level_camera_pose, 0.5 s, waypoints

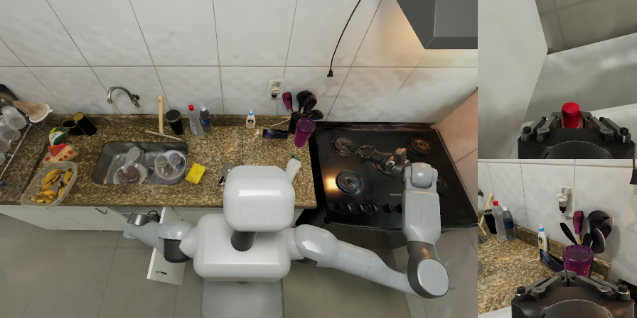R 477 929 603, -57 42 70, 77 0 63, 0. L -531 1659 484, 10 92 38, -97 1 25, 27. Camera 1275, -1 87 50, 100 1 0
R619732401443542570577500563000 L367915371510592538403501525027

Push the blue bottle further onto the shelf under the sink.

L368914376511592538403501526000
